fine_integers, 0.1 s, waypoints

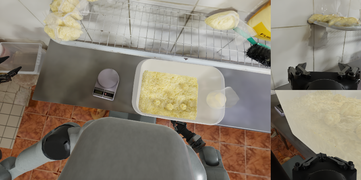R 148 -262 64, 53 59 -61, 74 -68 -2, 0. L 287 571 387, 83 -47 -30, -48 -88 3, 89. Camera 124 -33 963, 20 3 -98, 15 -99 0
14804,-26156,6363,-23171,-10039,-11352,0,28733,57086,38714,22367,-5513,16305,8940

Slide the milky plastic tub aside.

16973,-26342,7040,-23412,-9788,-11751,0,28733,57086,38714,22367,-5513,16305,8940
